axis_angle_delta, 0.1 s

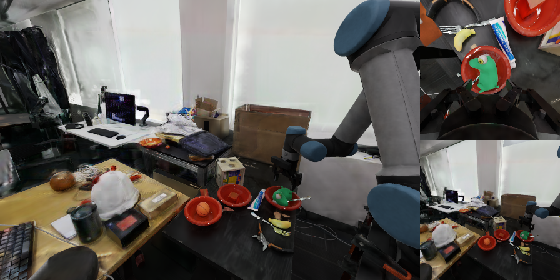R 443 -160 116, 0 0 -100, 98 -18 0, 85. Camera 183 591 621, 69 -62 -36, -66 -75 2

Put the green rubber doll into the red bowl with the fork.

position: -0.1 0.1 5.4; rotation: 0.22 0.30 -0.93 0.2; gripper: 8.5
